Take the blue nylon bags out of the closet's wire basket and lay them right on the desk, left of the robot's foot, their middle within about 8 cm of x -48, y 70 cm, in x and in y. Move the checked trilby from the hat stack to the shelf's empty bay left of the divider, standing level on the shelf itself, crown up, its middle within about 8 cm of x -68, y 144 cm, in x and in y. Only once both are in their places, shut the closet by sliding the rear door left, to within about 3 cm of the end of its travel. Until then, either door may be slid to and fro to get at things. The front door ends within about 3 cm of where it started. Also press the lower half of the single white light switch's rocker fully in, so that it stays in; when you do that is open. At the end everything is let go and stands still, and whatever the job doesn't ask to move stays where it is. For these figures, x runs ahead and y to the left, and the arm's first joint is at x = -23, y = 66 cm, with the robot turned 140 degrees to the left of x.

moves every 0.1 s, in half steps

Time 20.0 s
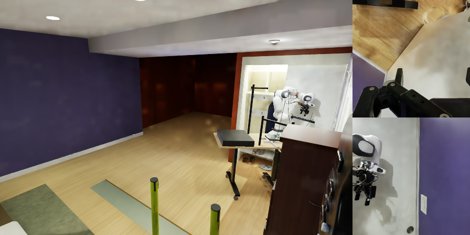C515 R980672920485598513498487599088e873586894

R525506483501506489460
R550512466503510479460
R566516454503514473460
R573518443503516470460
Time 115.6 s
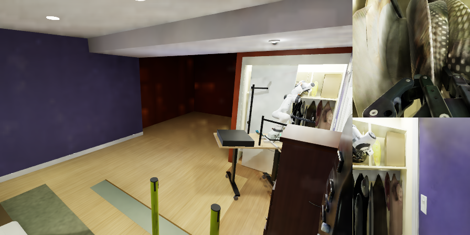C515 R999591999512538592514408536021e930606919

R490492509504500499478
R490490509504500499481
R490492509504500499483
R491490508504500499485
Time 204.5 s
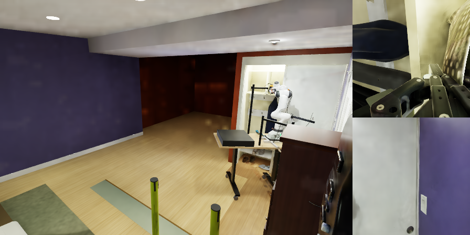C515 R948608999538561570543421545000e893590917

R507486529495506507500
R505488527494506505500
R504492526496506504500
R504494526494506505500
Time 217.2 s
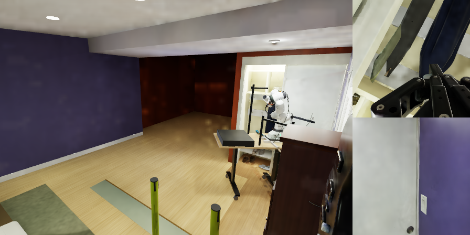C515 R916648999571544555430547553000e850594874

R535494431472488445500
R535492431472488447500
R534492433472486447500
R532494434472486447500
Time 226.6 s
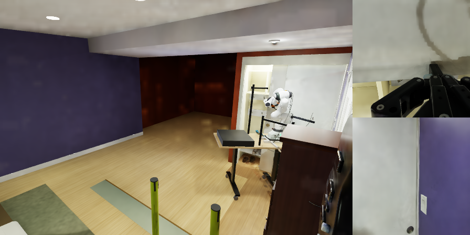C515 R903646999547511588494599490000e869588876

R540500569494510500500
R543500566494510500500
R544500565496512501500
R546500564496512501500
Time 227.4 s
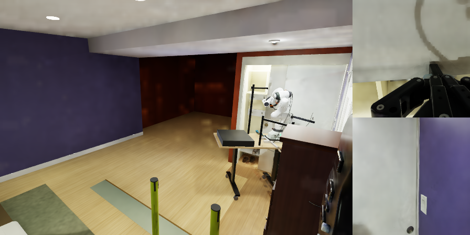C515 R899646999545512588494599489000e870587879

R552500561496512501500
R556500557496512501500
R559500555496512501500
R561500553496514501500
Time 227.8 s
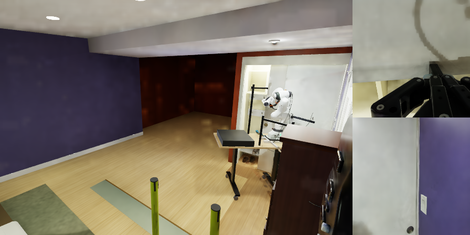C515 R898646999545512589494599489000e870587880

R562500552496514501500
R562500552496514501500
R562500552496512501500
R562500552496512501500
R561500553496512501500
R559500555496512501500
R555500559496512501500
R552500561496512501500
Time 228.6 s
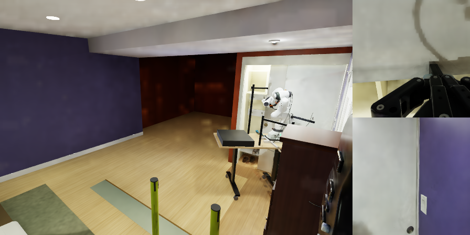C515 R898646999545513588494599489000e870587880

R547500565496512501500
R543500569497512500500
R538500573497512500500
R532500576496512501500
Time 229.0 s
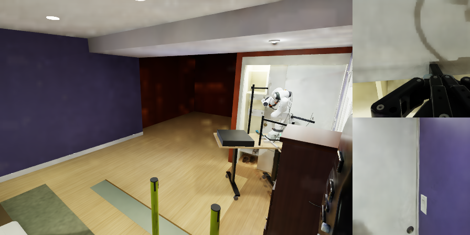C515 R896646999545512588494599489000e870587882

R529500578496512501500
R526500581496510501500
R522500585496510501500
R520500586496510501500
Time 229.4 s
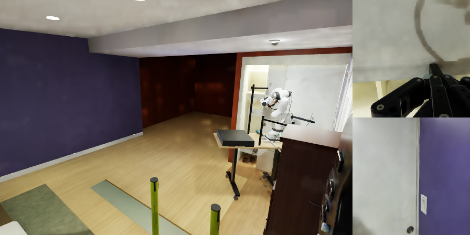C515 R891646999545512588495599489000e871586885

R517500589496512501500
R516500590496510501500
R514500592496510501500
R514500592496510501500
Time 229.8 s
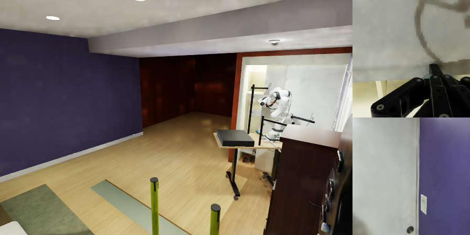C515 R886646999545512589495599489000e872586889

R514500592494510502500
R516500593494512502500
R517500592494512502500
R517500592496512501500
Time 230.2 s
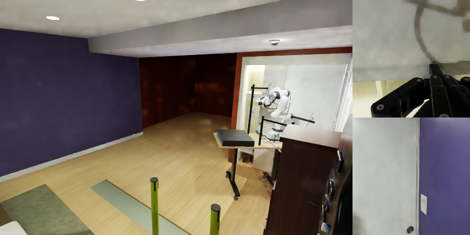C515 R879646999545512589495599489000e873586895

R517500592496510501500
R517500592494510502500
R519500590496510504500
R519500590496512504500
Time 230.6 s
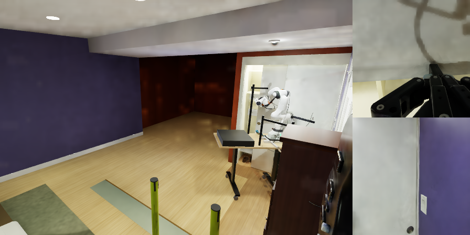C515 R873646999544512589495599490000e874586900

R519500590494512502500
R519500590494512502500
R520500592494512502500
R520500592494512502500
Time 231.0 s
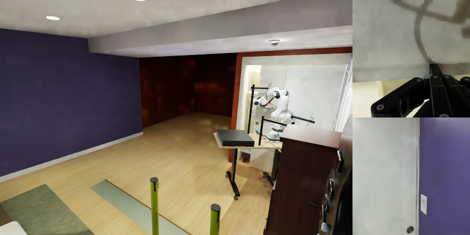C515 R867646999544512589495599490000e875586906

R520500592494512502500
R520500592494510502500
R520500592494510502500
R520502592494512502500
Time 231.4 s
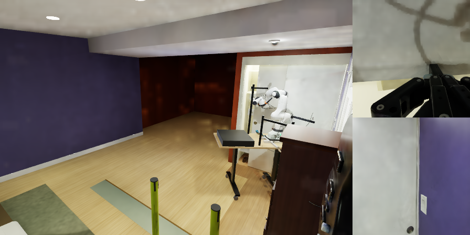C515 R861646999543511589495599490000e876588912

R520502592494512502500
R520502592494512502500
R520502592494512502500
R521502593494512502500
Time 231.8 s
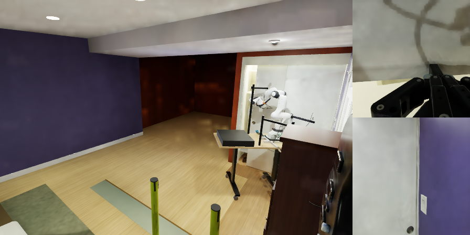C515 R855646999544511589495599490000e877589918

R521502593494512502500
R521502593494510502500
R521502593493510504500
R521502593493510504500
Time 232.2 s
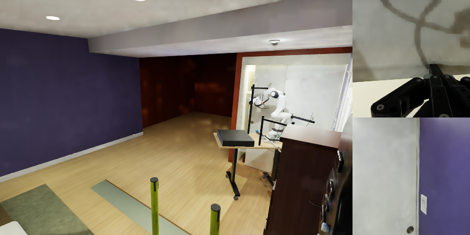C515 R849646999543511590495599490000e877592925

R523502592494512502500
R523502592494512502500
R524502594493512501500
R526502592493512501500
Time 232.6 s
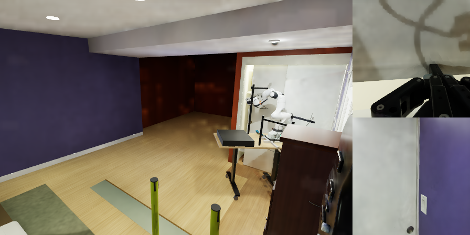C515 R843646999543511590495599490000e876595931

R526502592494512502500
R527502591494512502500
R530502588494512502500
R532502587494510502500
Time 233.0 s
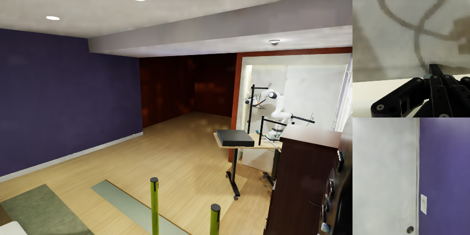C515 R837646999543511590495599490000e875598936

R535502584493510501500
R537502584493510501500
R539502583493512501500
R542502580496512501500
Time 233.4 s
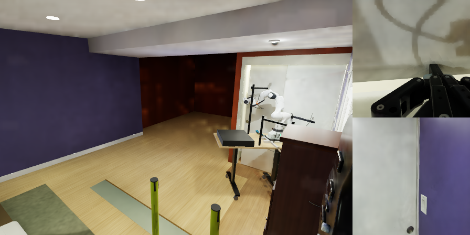C515 R833646999543512590495599489000e874601940

R543502579496512501500
R546502576496512501500
R554502573494510500500
R555502571494510500500
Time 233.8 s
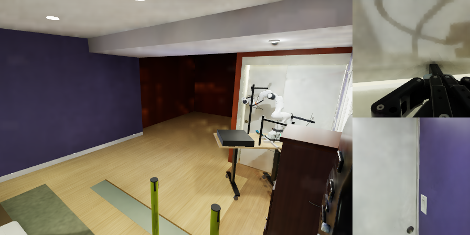C515 R829646999543512590494599489000e872603943

R557502570494510500500
R561502566496510501500
R561502566496512501500
R561502566496512501500
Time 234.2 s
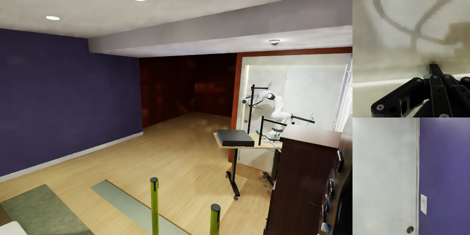C515 R827646999543513590494599489000e872605945

R561502566496512498500
R561502566496510498500
R564502563494510500500
R567502561494510500500
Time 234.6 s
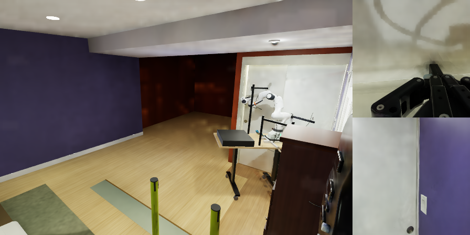C515 R826646999543513589494599489000e871606946

R570502561494510500500
R572502560497510500500
R573502558497510500500
R573502558497510500500
R573502558497510500500
R573502558497510500500
R560502546497510500500
R546502534497510500500
R533502525497510500500
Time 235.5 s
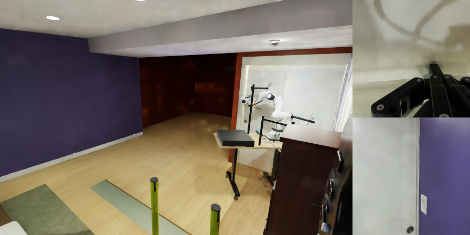C515 R826646999543513589494599489000e871606946

R519502512497510500500
R507502493496510501500
R494502476496508501500
R495506449491502502540
